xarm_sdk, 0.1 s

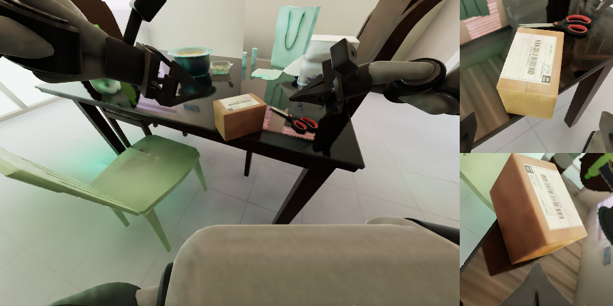R 412 -100 130, 31 84 -44, 82 0 57, 0. L 379 144 176, 51 -72 -48, -82 -57 -1, 89. Base. Camera 64 60 292, 70 0 -72, 0 -100 0
right.set_servo_cartesian([411.8, -100.5, 129.6, 127.6, -43.6, 131.9])
right.set_gripper_position(0)
left.set_servo_cartesian([378.9, 144.2, 175.7, -178.5, -61.4, -56.4])
left.set_gripper_position(845)
base.move(0.0, 0.0, 0.0)

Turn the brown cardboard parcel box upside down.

right.set_servo_cartesian([432.4, -89.9, 122.7, 131.4, -42.9, 128.4])
left.set_servo_cartesian([385.8, 141.3, 151.7, -181.7, -63.0, -53.5])
